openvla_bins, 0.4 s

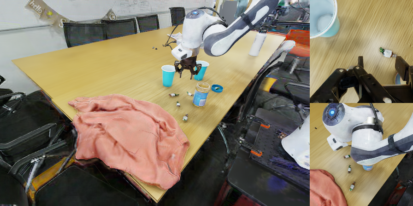R 176 -150 891, 5 56 82, 96 19 -19, 54. Camera 533, 5 -80 -60

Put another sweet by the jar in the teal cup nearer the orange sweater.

116 156 105 147 130 123 157
